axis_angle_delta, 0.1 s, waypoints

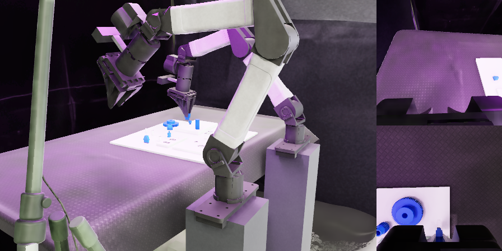R 450 -297 46, 21 -2 -98, -3 -100 1, 10. L 311 266 199, 75 -1 -67, 0 -100 1, 28. Camera -328 951 382, 51 -82 -25, -85 -53 0

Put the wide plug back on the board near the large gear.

right position: 0.5 -0.1 -1.6; rotation: 0.59 0.71 0.39 1.4; gripper: 0.0
left position: 0.0 0.0 -0.1; rotation: 0.95 -0.29 -0.10 0.4; gripper: 2.8
